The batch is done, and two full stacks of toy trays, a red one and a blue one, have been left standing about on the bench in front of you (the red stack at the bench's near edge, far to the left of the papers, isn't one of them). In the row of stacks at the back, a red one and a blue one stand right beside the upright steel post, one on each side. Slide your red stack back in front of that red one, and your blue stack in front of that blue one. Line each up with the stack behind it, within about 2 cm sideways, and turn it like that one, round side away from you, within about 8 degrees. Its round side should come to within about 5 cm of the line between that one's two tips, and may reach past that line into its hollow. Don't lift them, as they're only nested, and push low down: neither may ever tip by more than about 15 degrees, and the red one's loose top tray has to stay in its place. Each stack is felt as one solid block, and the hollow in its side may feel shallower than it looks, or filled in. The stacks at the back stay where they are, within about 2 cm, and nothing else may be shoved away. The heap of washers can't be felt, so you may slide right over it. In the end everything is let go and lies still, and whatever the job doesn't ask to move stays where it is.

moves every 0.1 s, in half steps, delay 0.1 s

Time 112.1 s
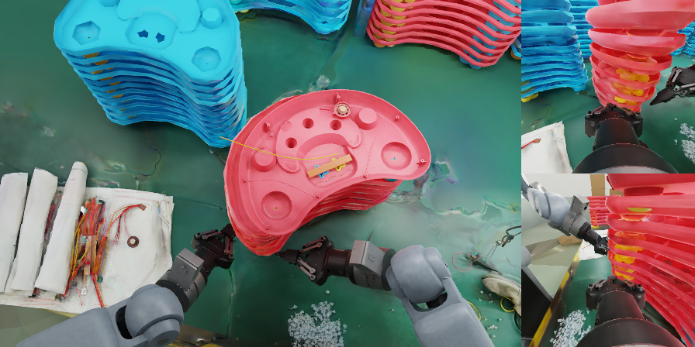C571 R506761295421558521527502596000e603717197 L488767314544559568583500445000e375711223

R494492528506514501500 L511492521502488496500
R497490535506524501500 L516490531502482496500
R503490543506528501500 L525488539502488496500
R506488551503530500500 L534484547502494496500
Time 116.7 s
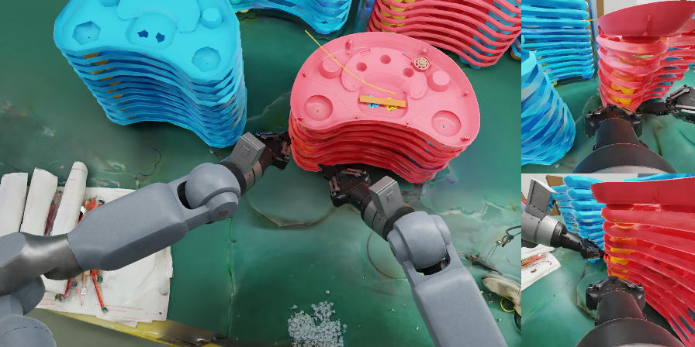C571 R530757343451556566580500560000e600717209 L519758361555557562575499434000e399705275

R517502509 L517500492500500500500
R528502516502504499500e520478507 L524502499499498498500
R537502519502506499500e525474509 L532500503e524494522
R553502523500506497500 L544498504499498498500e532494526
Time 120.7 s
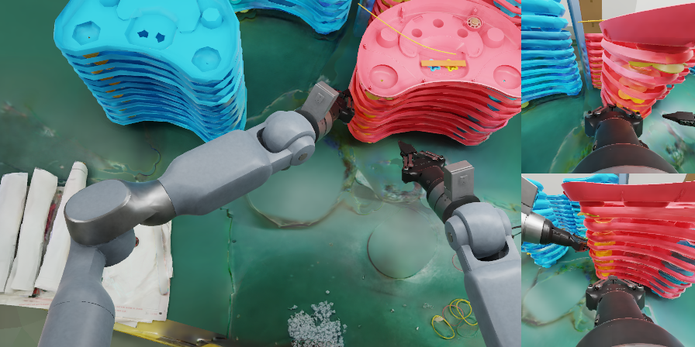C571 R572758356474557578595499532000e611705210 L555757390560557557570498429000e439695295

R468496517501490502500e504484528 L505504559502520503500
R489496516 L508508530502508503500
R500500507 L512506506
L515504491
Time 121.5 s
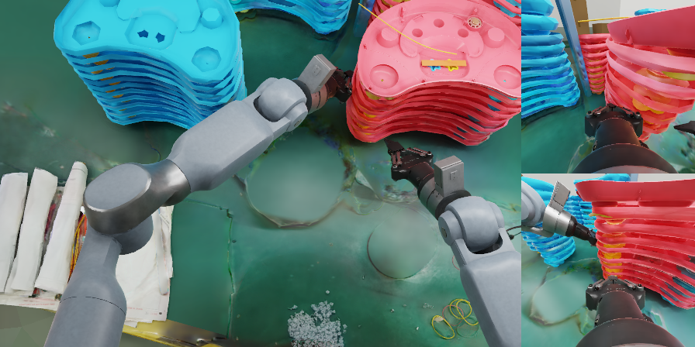C571 R568757358470556577593500537000e612702214 L556757398563557554565501424000e446690297

R510500500 L536502475
R510502500 L542502470
R511500501 L549502465498504497500
R511494504 L549500465496504495500
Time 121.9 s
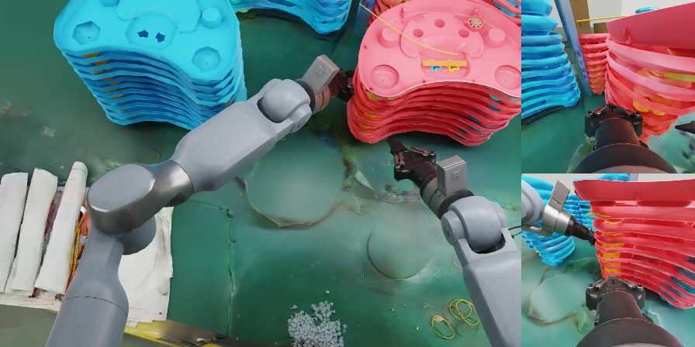C571 R569758358470556577593499537000e613701214 L558757398561557555566502425000e447690297

R509490508e511476511 L544498469495504496500
R503488508e513476513 L517498469498502497500
R502490506499498498500 L490498470498500497500
R495494509499496498500 L483502468498498497500
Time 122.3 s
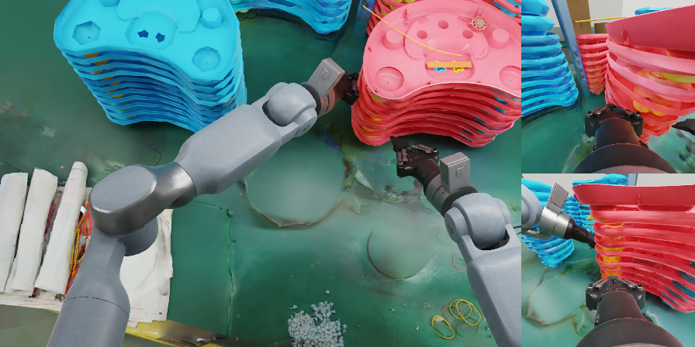C571 R570756360469556577593499537000e614699216 L559756395562556555566500425000e446691297

R491496515500494500500 L478506474
R486494521503494500500 L471510479498494501500
R487490525503494500500 L466510486498490501500
R486488528503494500500 L474510480498492501500
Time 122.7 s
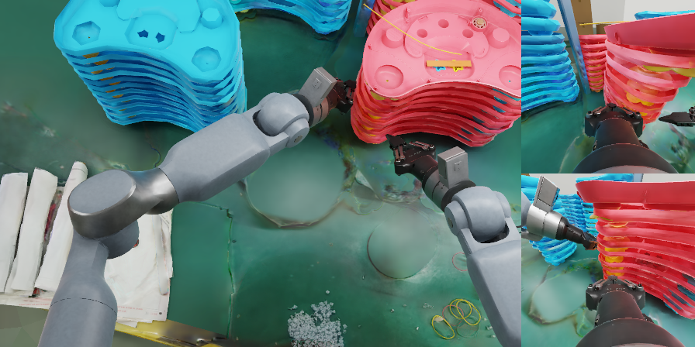C571 R568757361466557575591500542000e613698218 L555756391561556556568499427000e439693296

R489486529 L473510481498494501500
R491486527503498500500 L475508484498494501500
R491486527e498482530 L476508486498494501500
R492486529503498500500e499482528 L483508488
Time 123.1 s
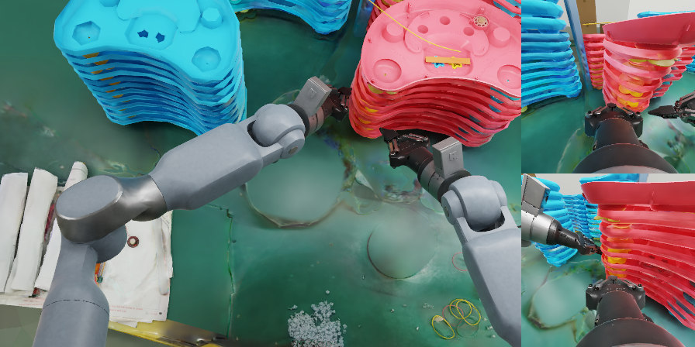C571 R564756365463557573589500545000e611698223 L552756387559556558571499430000e434695295

R493486530 L482510493e486494501
R497486525 L484510499e490492503
R499486521 L486506505
R501494512 L489504506
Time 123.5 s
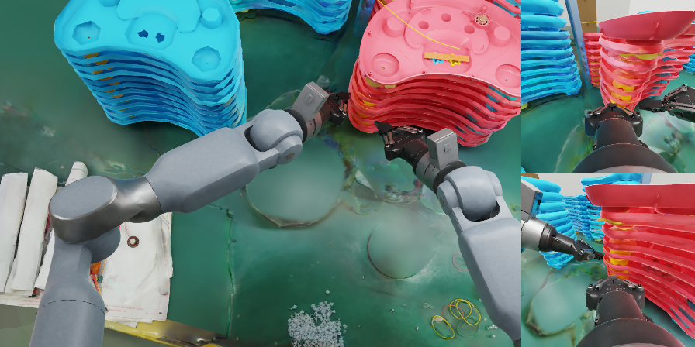C571 R562756368462557573589500546000e610697227 L551757385559557558571498430000e432694295

R501498504 L489504506
R504498502 L489504506
R505498504 L491504505
R505496504 L494504502
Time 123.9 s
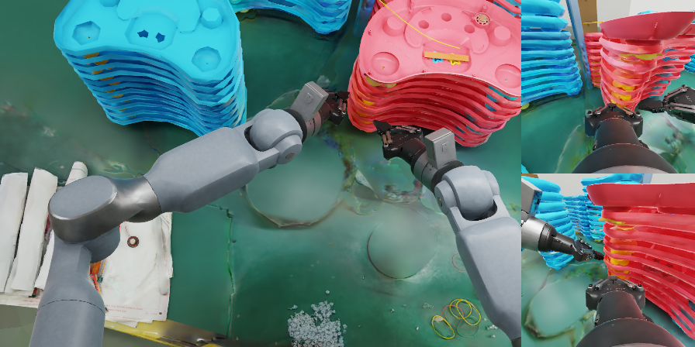C571 R561756369462557573589500546000e609697227 L550757386558557558572499430000e432694295

R505496504 L496504501
R505496504 L497502500
R505496504 L497502500
R505496504
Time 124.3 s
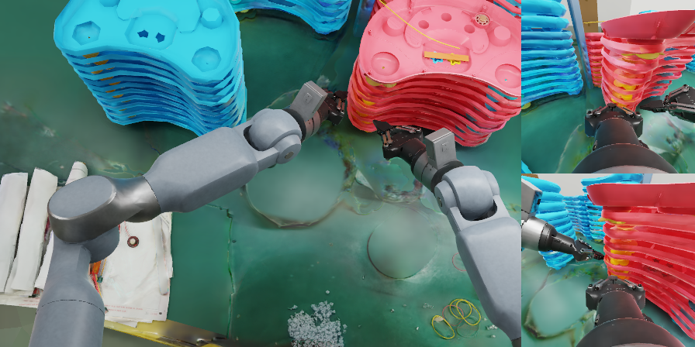C571 R561756369462556573589500546000e609697227 L550757386558557559572499430000e431694295

R504496502
R504496502
R504496502
R504496502
R504498502
R504498502
R489498496 L477500487500496500500
R477498487 L456502473500492500500
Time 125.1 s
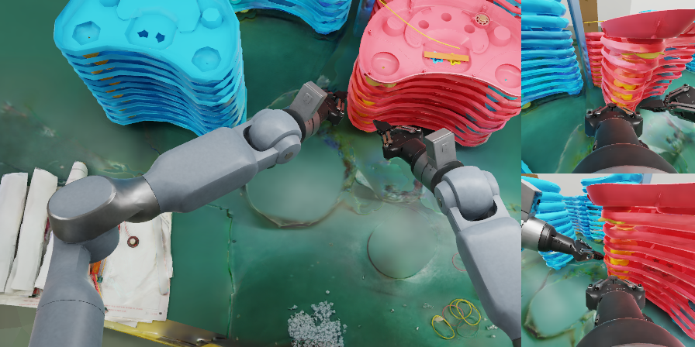C571 R561756369463556574589499545000e610697227 L548757385557557560573499432000e428695294

R461500482500502500500 L435502454500490500500
R445508477 L425498439500488497500
R433516478497500502500 L416500433500488497500
R434514483 L415502429499488498500
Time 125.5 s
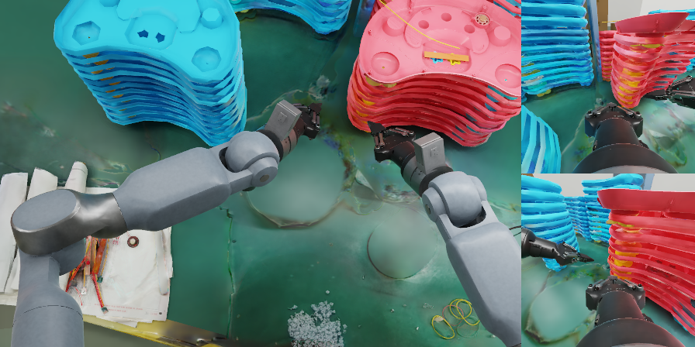C571 R557755368467556576591497542000e609699226 L532758378551557565579500438000e415697289

R432516484497500502500 L413500430499486498500e417522445
R438518485497502502500 L413500430500486497500e421522437
R433520486e486510511 L409506431500486497500
R435520487497500502500e485508514 L406506436499486498500
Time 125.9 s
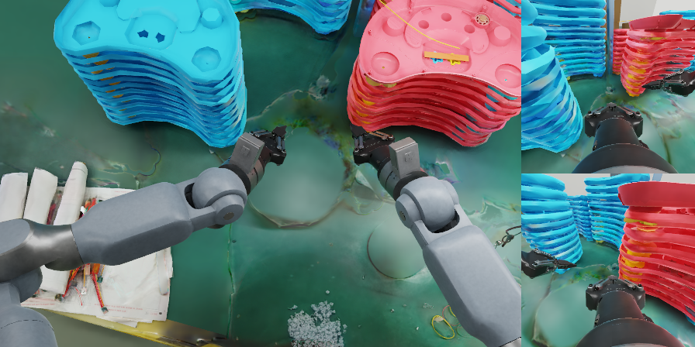C571 R546757366469556577592498539000e606703227 L509760363542557571586499449000e396700276

R437518490498500501500 L402506444500486500500
R435520487497500502500 L399506451502486499500e430490435
R435526482497502502500 L394508461499486498500e433486433
R435524482 L391510470499484498500
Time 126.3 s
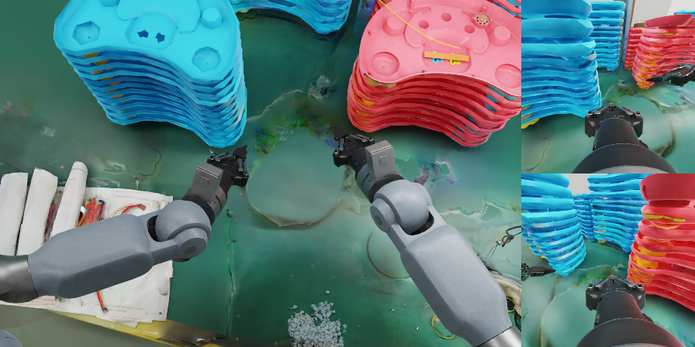C571 R538759367471556578593498536000e603705229 L490762354535557574591499458000e383697266

R436524479497500502500e483512511 L389508487502484499500
R441522482e483508513 L389512497500486500500
R438520482498498501500 L385510508500484500500
R439518484498500501500 L385508515500484500500e463466458
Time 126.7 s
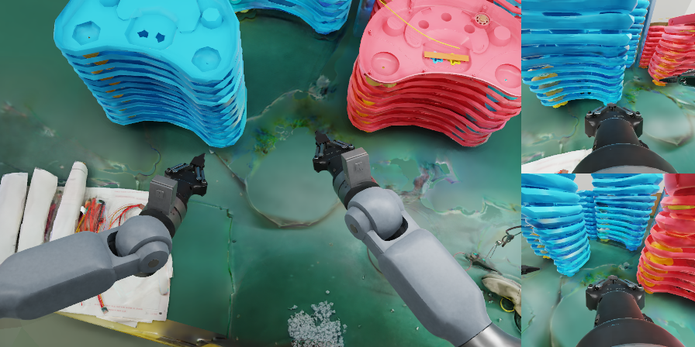C571 R528761365474555579594498533000e598708231 L463764353525557578595499470000e370688255

R439524479497500502500 L385510518500486500500e467468460
R439522479497500502500 L380512524500484500500
R443522481 L380512527500484503500
R440520481497500502500e478508514 L382508528501484502500
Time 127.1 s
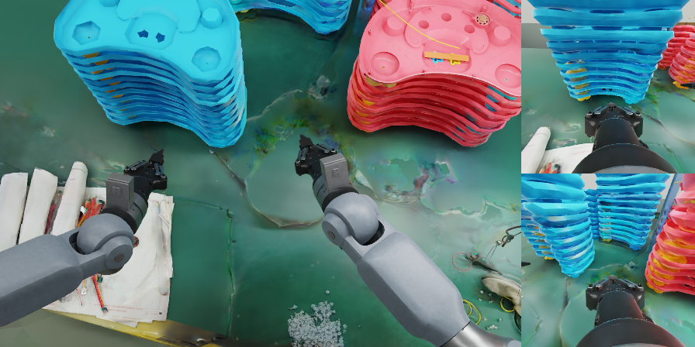C571 R519764363476555580595498531000e593711233 L440767356517557580598499480000e364680248

R443520481e479506516 L382508533501484502500
R442516484498500501500 L382510538501484502500
R441514482 L387506554501482502500
R436520479496500501500 L392506563500482500500
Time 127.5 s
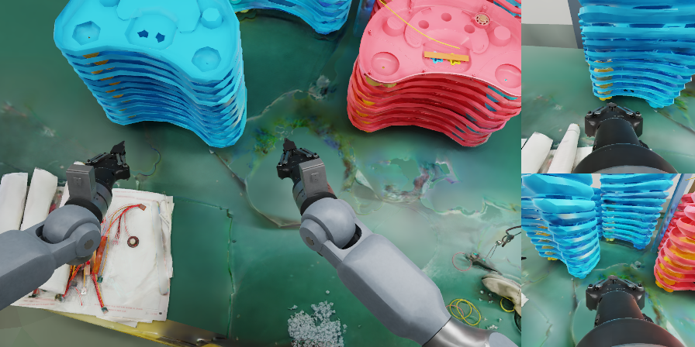C571 R511766362477555580596498528000e589713235 L420768362509557582599499490000e362675246

R440518481496502501500 L409500578502482499500e510532503
R437514480497502502500 L420498587501482502500e517550509
R448516482 L445502573501486502500
R455514484e484498515 L460498563501488502500
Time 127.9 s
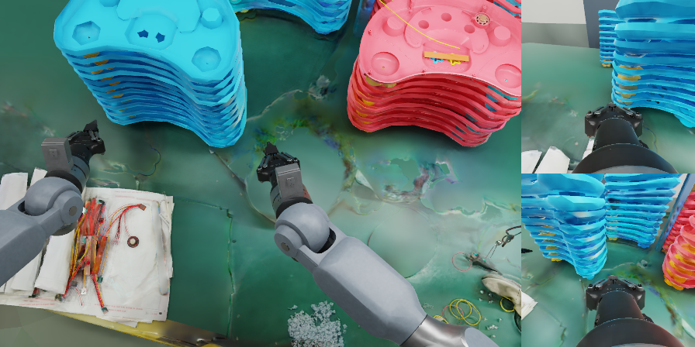C571 R501767360480555581597499525000e582716237 L402770378499557582600499502000e364681248

R475510487e495494514 L482494539502492499500
R484506492 L492494516
R487506493 L495498504
R485506491
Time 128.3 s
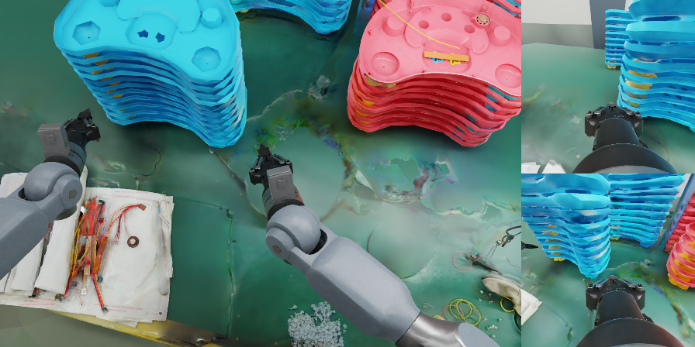C571 R499767360480556581597499525000e581716239 L400769383496557582600499506000e366684250

R485506491
R485508491
R488506491
R492506493
